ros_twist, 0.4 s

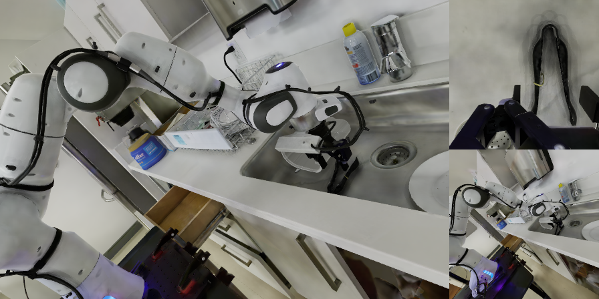R 637 -206 -77, 0 1 -100, 0 100 1, 68. Camera 164 -696 443, 38 84 -38, 63 -54 -55

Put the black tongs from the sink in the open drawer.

twist: {linear: {x: 0.031, y: -0.012, z: -0.048}, angular: {x: 0.01, y: 0.00, z: -0.01}}
gripper: {position: 0.029}
